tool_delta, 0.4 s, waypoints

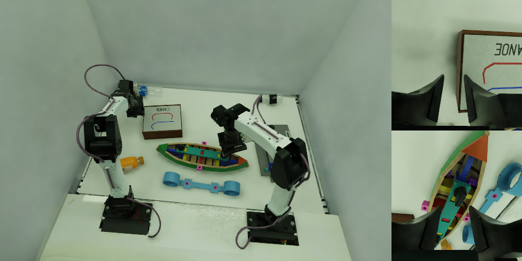R 148 808 450, 20 98 5, 18 2 -98, 51. L -277 848 676, 3 84 55, 99 -11 12, 36. Camera 944, 2 83 56, 100 -2 0

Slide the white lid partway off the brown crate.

R503507501497501502499 L493512520498503503501
